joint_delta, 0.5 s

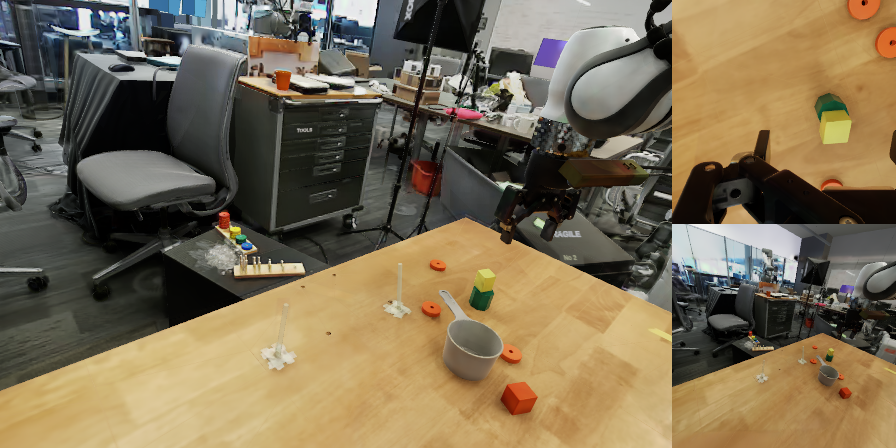R joints -10 32 -1 -107 -2 138 12, 628 -115 163, -2 -1 -100, 36 93 -2, 88. Camera 383 568 464, 66 -60 -45, -62 -78 13

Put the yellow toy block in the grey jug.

R500582505603513486511500
